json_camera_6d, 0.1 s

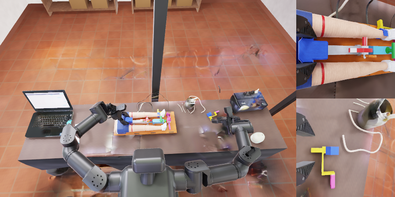R 583 183 1396, -28 3 96, 93 -25 27, 54. L -170 184 1349, 50 44 75, 5 85 -53, 52. Camera 1339, 0 -54 -84
{"right": {"position": [0.583, 0.183, 1.396], "rotation": [-0.245, -0.969, -0.039, 0.930, -0.246, 0.275], "gripper": 0.054}, "left": {"position": [-0.170, 0.184, 1.349], "rotation": [0.866, -0.298, -0.402, 0.047, 0.848, -0.527], "gripper": 0.052}}

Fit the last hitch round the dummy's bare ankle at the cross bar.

{"right": {"position": [0.583, 0.189, 1.399], "rotation": [-0.243, -0.969, -0.036, 0.929, -0.243, 0.278], "gripper": 0.055}, "left": {"position": [-0.170, 0.184, 1.349], "rotation": [0.867, -0.297, -0.400, 0.048, 0.848, -0.527], "gripper": 0.041}}
